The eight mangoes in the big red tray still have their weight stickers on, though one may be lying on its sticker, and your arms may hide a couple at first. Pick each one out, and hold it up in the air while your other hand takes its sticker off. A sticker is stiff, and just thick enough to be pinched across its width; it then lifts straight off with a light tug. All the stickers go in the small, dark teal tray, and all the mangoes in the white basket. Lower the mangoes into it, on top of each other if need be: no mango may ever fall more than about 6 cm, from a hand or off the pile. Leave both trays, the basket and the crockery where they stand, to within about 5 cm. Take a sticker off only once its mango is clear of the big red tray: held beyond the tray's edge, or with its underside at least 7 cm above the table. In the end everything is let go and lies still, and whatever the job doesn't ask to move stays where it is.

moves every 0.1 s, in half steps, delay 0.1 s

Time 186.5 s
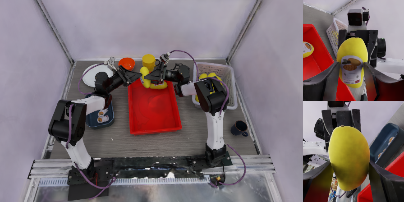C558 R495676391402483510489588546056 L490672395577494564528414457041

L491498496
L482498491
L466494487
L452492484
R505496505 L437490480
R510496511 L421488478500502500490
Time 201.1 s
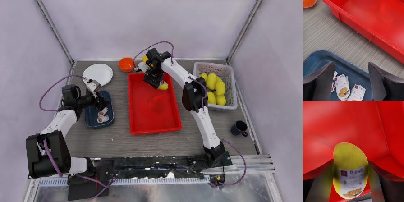C558 R511714408475595520541491591053 L445696373566538565570499429058

R481454468498598516490
R481446470500598516490
R478440474502598517490 L526494496506496501500
R478440472502598517490 L549490492510494500500
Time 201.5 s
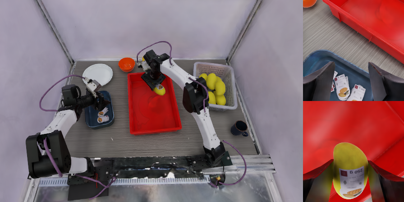C558 R509712403482595526576497564053 L445697373565539565571499429058

R483446469500598516490 L598478486522486501500
R489448462499600514490 L634458490536480503500
R492448459497600514490 L649446496545472501500
R495448455495600511490 L644434509550462498500
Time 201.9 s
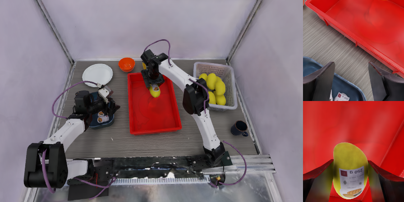C558 R507708400488594531595502530053 L462698366565537566570505429058

R495448455495598511490 L635432521552454497500
R496446458495598511490 L629430526553450495500
R494442466499590512490 L605442541545450493500
R497444470500580510490 L583444556540454489500
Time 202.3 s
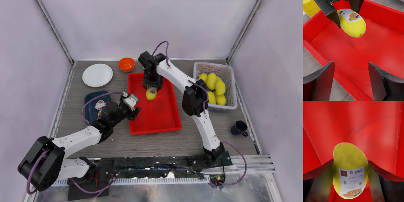C558 R505706393499596529598507481053 L493697361559526577573523436058

R500450477502562507490 L546430573535460484500
R500454482503546503490 L527422575530470481500
R501462486504528501490 L512432552523482483500
R502464490504516499490 L508444533518490486500
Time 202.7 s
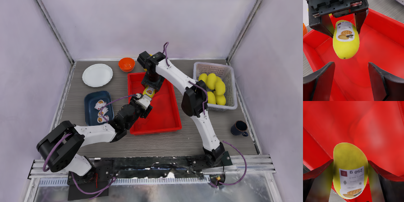C558 R505703391503596527589510456053 L498693369548518586582527449058

R504470493505508497490 L507456522513494489500
R503470495507504498490 L508462518512494493500
R503470497507502498490 L508464518510496492500
R501474496 L508466518510496492500
